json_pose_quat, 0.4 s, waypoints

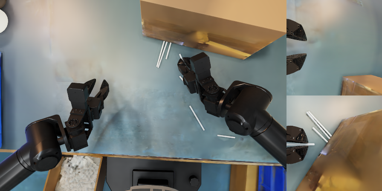R 479 -107 43, 63 27 -72, 41 -91 1, 4. L 388 203 79, 69 -5 -72, -8 -100 0, 29. Camera 298 -3 871, 5 5 -100, 2 -100 -5
{"right": {"position": [0.479, -0.107, 0.043], "rotation": [0.072, -0.907, -0.196, -0.365], "gripper": 0.004}, "left": {"position": [0.388, 0.203, 0.079], "rotation": [0.015, 0.926, -0.036, 0.375], "gripper": 0.029}}

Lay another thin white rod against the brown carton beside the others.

{"right": {"position": [0.500, -0.079, 0.035], "rotation": [0.022, -0.925, -0.062, -0.374], "gripper": 0.000}, "left": {"position": [0.388, 0.202, 0.079], "rotation": [0.015, 0.926, -0.037, 0.375], "gripper": 0.030}}
